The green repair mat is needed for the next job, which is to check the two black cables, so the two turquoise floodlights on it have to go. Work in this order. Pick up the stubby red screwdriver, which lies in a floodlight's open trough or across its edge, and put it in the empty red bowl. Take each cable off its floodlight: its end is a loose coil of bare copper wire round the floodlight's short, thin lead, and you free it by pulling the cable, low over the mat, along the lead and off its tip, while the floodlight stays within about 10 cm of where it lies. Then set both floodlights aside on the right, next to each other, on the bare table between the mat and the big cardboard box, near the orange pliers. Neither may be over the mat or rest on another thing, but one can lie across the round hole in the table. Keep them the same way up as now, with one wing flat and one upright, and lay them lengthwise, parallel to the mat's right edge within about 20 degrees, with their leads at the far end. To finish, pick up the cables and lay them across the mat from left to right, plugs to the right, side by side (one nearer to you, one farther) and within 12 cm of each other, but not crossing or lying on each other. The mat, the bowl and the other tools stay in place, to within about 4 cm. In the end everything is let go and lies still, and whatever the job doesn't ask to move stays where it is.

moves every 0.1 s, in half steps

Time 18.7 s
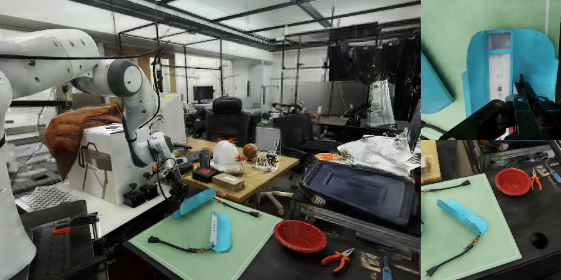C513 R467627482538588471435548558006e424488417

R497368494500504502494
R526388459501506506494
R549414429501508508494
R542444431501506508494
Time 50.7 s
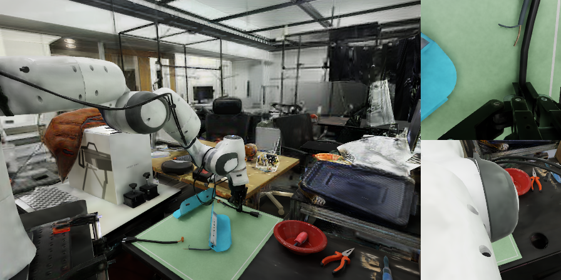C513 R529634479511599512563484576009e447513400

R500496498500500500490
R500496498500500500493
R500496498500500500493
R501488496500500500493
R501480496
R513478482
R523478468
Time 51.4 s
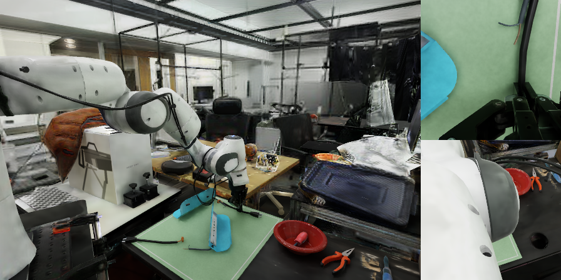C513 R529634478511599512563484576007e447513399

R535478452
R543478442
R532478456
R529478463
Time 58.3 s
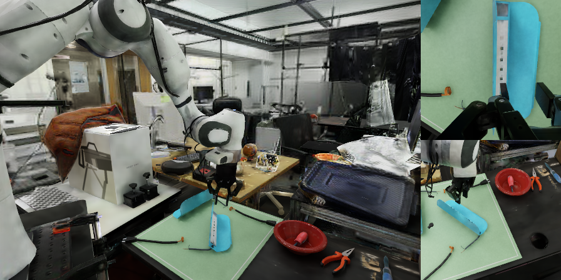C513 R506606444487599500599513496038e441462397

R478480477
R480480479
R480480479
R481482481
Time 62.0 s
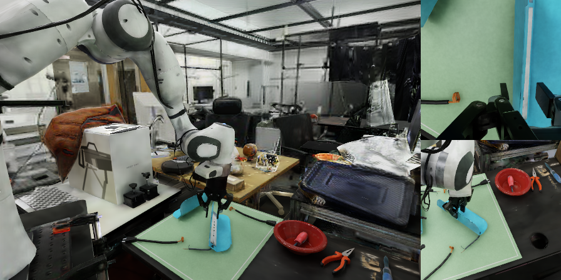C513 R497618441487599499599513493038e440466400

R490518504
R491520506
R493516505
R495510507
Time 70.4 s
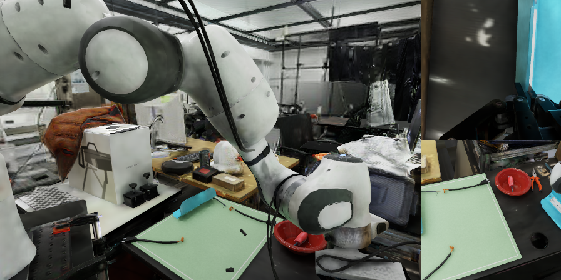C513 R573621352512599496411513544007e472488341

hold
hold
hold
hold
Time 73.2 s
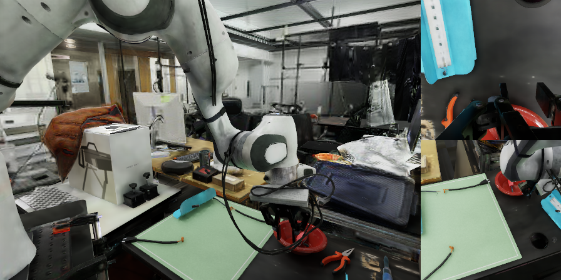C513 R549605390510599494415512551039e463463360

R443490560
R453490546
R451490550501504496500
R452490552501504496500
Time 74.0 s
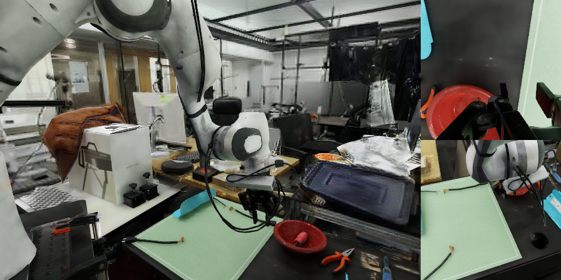C513 R536605410510599493417512554039e458460371

R447490559501504496500
R457490545
R455490550
R454490552501504496500
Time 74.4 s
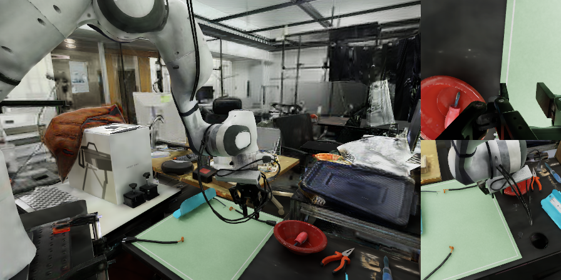C513 R530605419510599493417512555039e455460376

R449492559502504498500
R459492545
R455492548502504498500
R453492548
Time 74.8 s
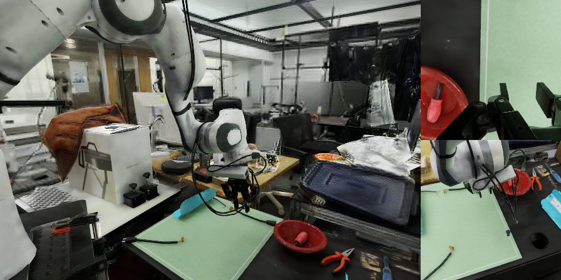C513 R523604430511599493419513557039e452459381

R448492557502506498500
R456492543
R455492546
R453492550500506500500
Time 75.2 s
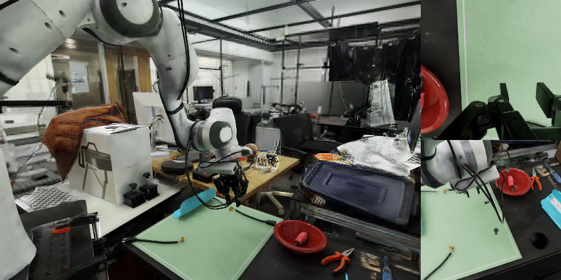C513 R517604439511599494420513558039e449459386

R449494559500506500500
R461494545
R459494549498506502500
R460494553498506502500
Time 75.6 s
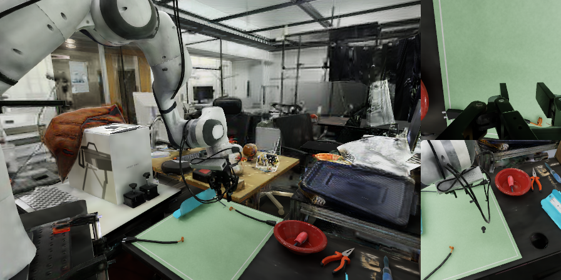C513 R510604448512599494421513559039e445459390

R455496564498506502500
R466498552498506502500
R461502559500506502500
R459506563500508502500
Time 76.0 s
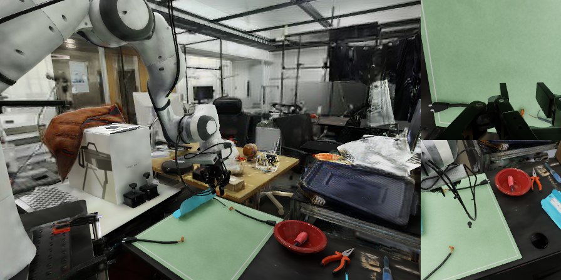C513 R503602457512599493422514561039e442459394

R454510570500508502500
R464512556501506504500
R463514561499506504500
R463514563499506504500
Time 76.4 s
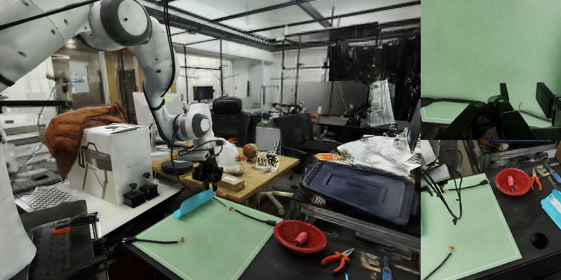C513 R497602466512599492423514562039e438461398

R462512565501506504500
R463512563501506504500
R466512554501506504500
R473514545501506504500
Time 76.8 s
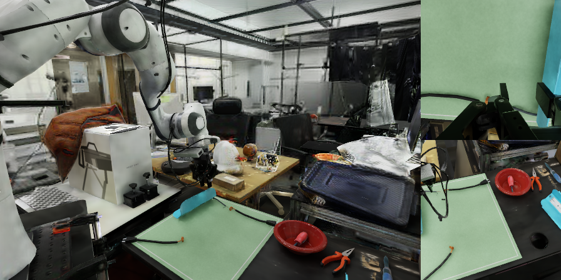C513 R491602475513599492424515563039e436463402

R479514536501506504500
R482514529501504506500
R486512525501504506500
R485512523501504506500
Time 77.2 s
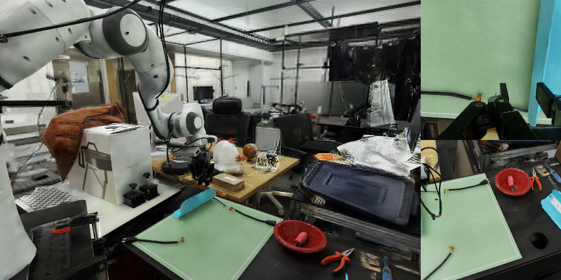C513 R489602479513599492425515564039e434465404

R485512523501504506500
R483512523501504504500
R483512521501504504500
R486512516501504506500
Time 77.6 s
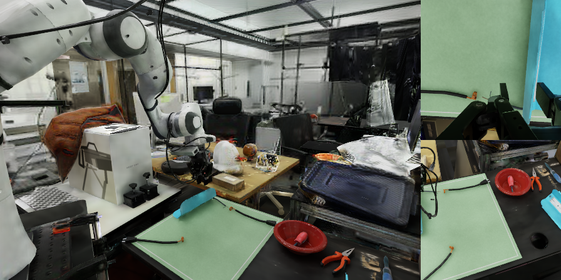C513 R488602481513599492425515565038e434466405

R491512509501502506500
R495512505501502506500
R494510503
R494510503
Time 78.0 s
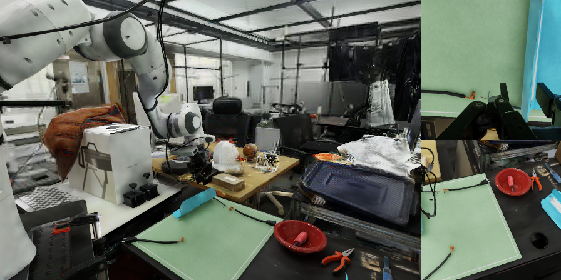C513 R487602482513599492425515565038e434466405

R494510503
R496510503
R498508502
R498504502
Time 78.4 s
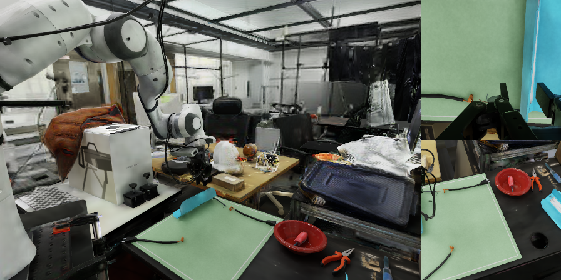C513 R487604482511599492426513566038e434467406

hold
hold
hold
hold
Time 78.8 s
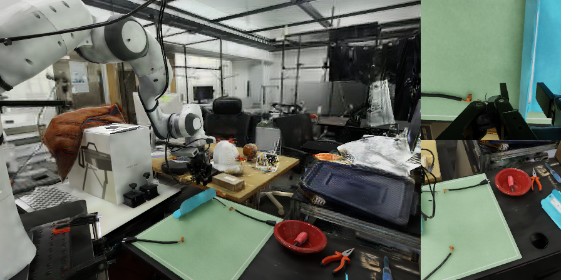C513 R487604482510599492425513565038e434468406

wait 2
R492526503500502500500
R485546508
R483550511
R488556514
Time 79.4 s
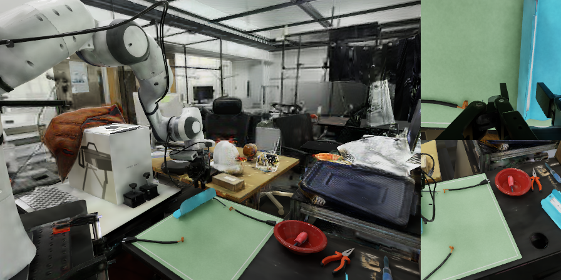C513 R485608482509599491425512565038e434471407

R494552515
R501548516503504495500
R503542516503506495500
R503536516503506493500
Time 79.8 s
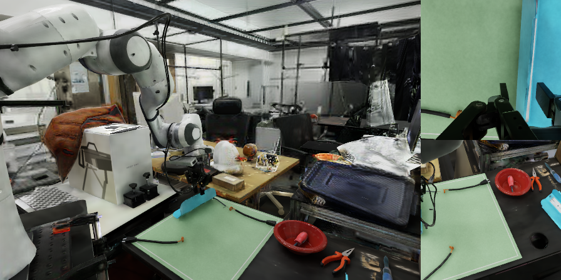C513 R484615482508599490425512565038e435475408

R505526517505504493500
R504522515505504493500
R506520513505504493500
R508522513505504493500
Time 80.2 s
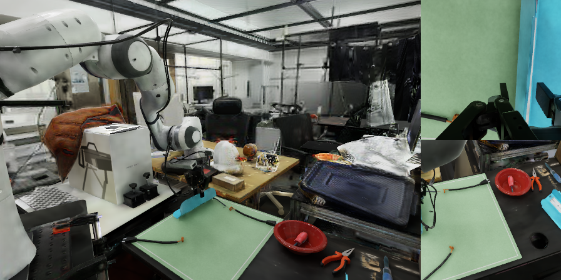C513 R483617482507599490425512565038e435478409

R508524511505504493500
R510524511505504493500
R510518511505504493500
R510512511505504493500
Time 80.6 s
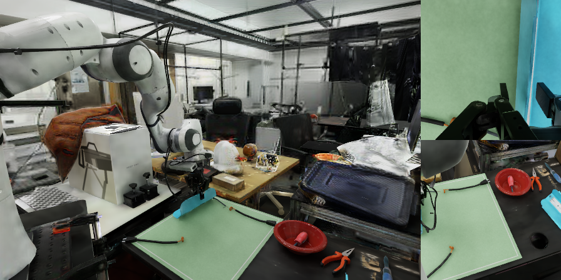C513 R483620482507599490425512565038e435480409

R510508511505504493500
R510504511505504493500
R510504511505504493500
R509504509505504493500
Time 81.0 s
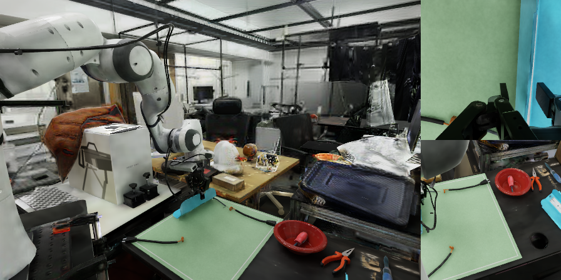C513 R484620483508599491425512566038e435480409

R507506507503504493500
R503504504
R498502502
hold
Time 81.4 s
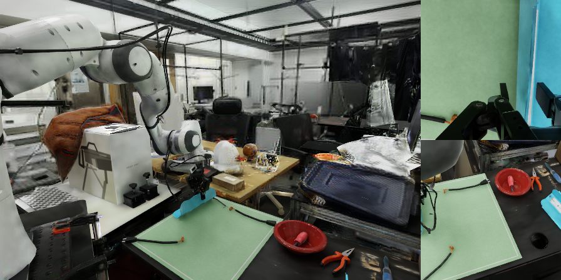C513 R484621484510599492427513567038e435481410

hold
hold
hold
hold
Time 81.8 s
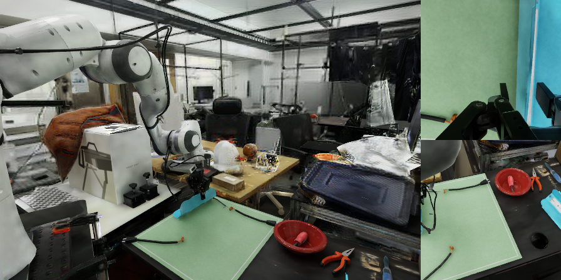C513 R484621484510599492427513567038e434481410

hold
hold
hold
R500498498500498500462
R500498498500498500462
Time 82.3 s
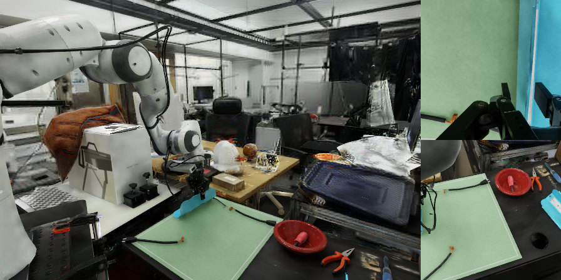C513 R484621484510599492427513567030e434481410

R500498498500498500465
R500498498500498500476
R500498498500498500486
R500498498500498500493
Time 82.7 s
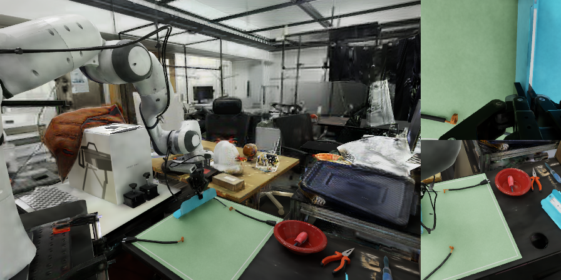C513 R485621484511599492427513567007e434480410

R498460498500498500493
R497422496500498500493
R513394466
R525376431498494502493
R535398401496492503493
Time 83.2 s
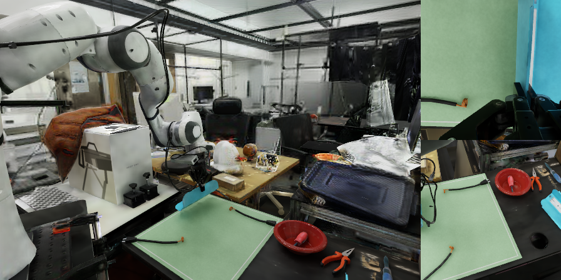C513 R488609482512599494426513566007e434472407

R539424387494492503493
R534450385496492503493
R517472416498492502493
R516484423498492502493
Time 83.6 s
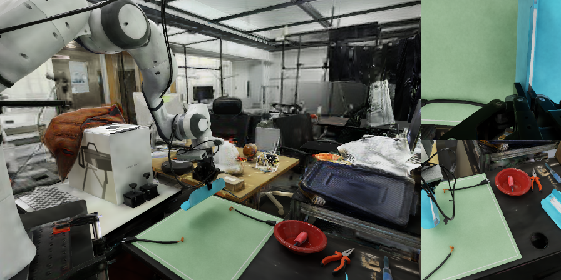C513 R495602468511599492425513565007e438462400

R518488422500492502493
R527488415500490502493
R525486429500492500493
R529484427500492500493
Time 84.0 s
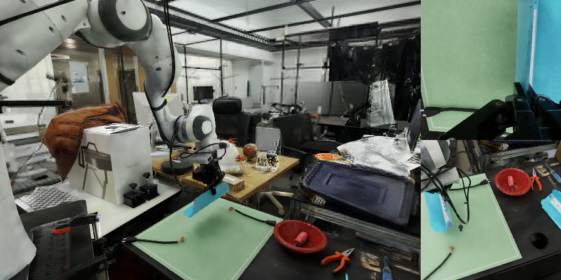C513 R500603457511599493423513562007e440459395

R530484424500492500493
R535484417500492500493
R528484433500492500493
R529486429500492500493
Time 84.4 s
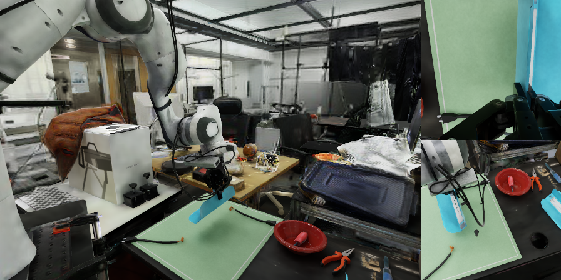C513 R505602447511599493421513560007e443456391

R531486426500492500493
R535486417500492500493
R530486432500492500493
R531486430500492500493
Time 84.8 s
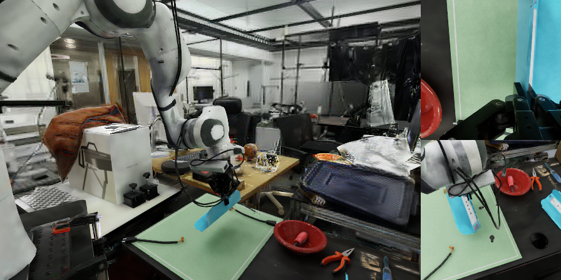C513 R511602436511599493420513558007e446455386

R533486428500492500493
R536486421500490500493
R530486434500492498493
R532486432500492498493
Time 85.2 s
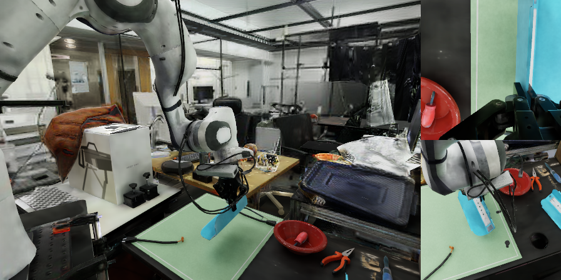C513 R516602426511599493418513556007e448454381

R533486428500492498493
R538486421500492500493
R530486436500492500493
R534486432500492500493
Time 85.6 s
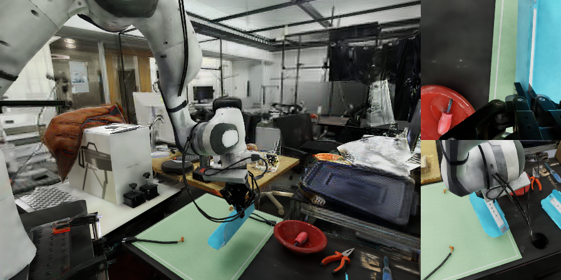C513 R522602415511599493417513554007e451453376

R533486430502492500493
R538488423502492500493
R529488439502492500493
R530488436502492500493
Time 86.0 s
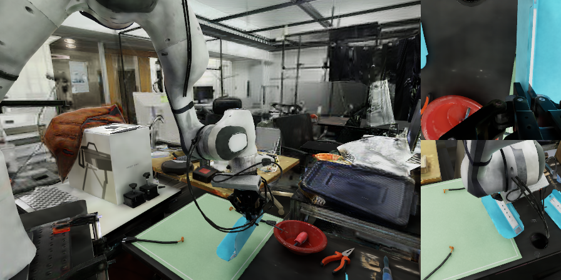C513 R528602404512599493416513552007e454453371

R532490436502492500493
R537490429502492500493
R530490445502492500493
R533500442502492500493
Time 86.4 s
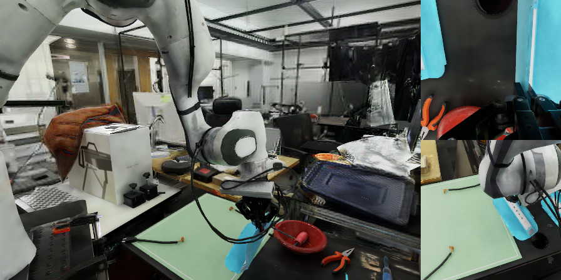C513 R533602394512599494414513550007e456453365

R535510440500492500493
R542518435500492500493
R537520450502492500493
R538542458502494500493
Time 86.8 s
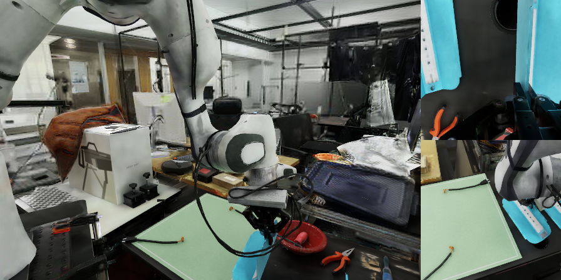C513 R536603383511599494413513548007e458454360

R537556466502494500493
R538564472502494500493
R539564476502494498493
R534548484502494498493
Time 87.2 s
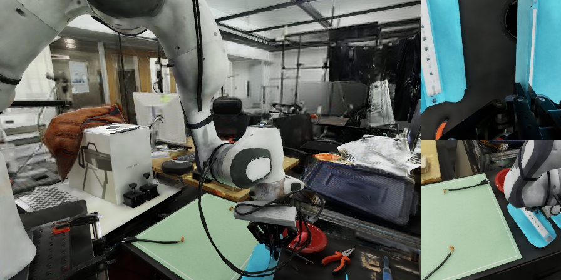C513 R539611378511599494412513546007e462460358

R531542491
R528538498
R524534500
R524532500
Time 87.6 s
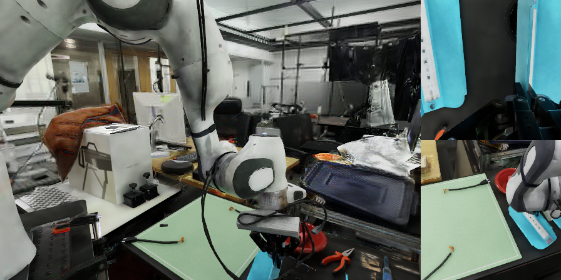C513 R540615377511599494412512546007e464464358

R522530499
R522530499
R522528497
R523528494
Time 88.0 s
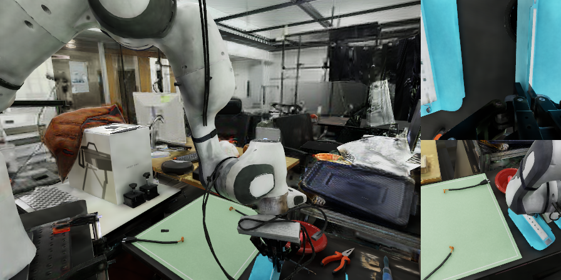C513 R540618377511599495412512546007e465466358

R521522495
R522516497
R520512497
R520508497
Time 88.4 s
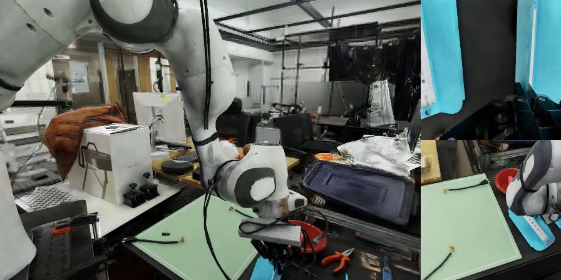C513 R541620377511599495412512546007e466468358

R518508497
R518508497
R514508498
R510506498
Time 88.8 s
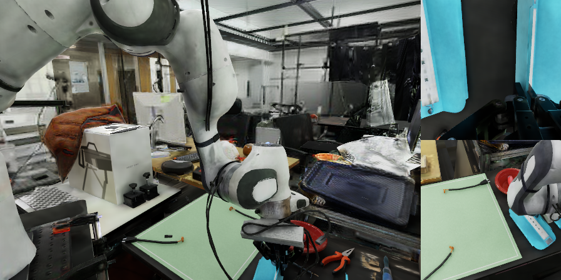C513 R543621377512599495412513545007e466469358

R506504499
hold
hold
hold
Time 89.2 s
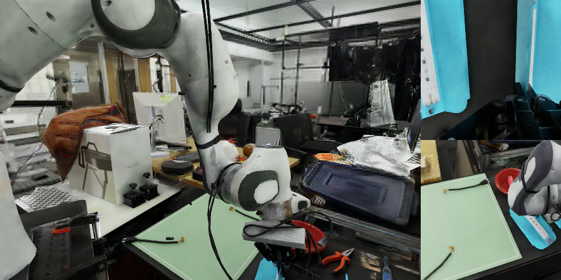C513 R543621377512599495411513545007e466470357

hold
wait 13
R496498501500500500531
R496498501500500500531
R496498499500500500530
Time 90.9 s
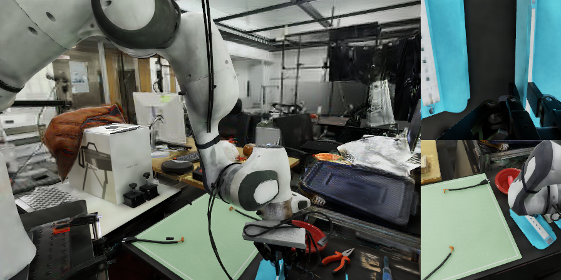C513 R543621377512599495412513545023e466470357

R496498499500500500520
R492458501500500500510
R487418506
R457396521502512502500
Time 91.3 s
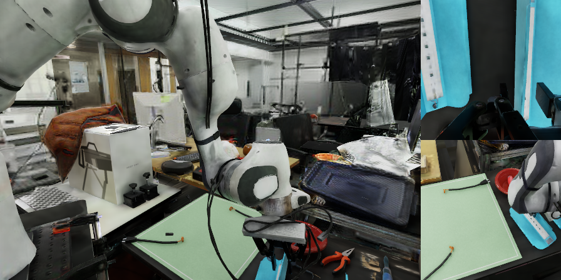C513 R544617378514599495412514545038e465466357

R424386532505524503500
R399416538503534506500
R385448541503538508500
R385474541503540508500
